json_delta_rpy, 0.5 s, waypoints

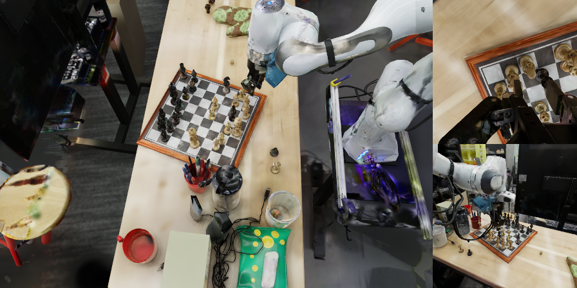R 442 -21 187, 2 2 -100, 60 80 2, 34. Camera 512 661 1101, 4 -45 -89, -100 -7 -1

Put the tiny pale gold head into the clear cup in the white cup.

{"arm": {"position": {"x": 66.2, "y": -207.0, "z": -9.1}, "rotation": {"roll": -0.6, "pitch": 0.9, "yaw": 1.0}}}
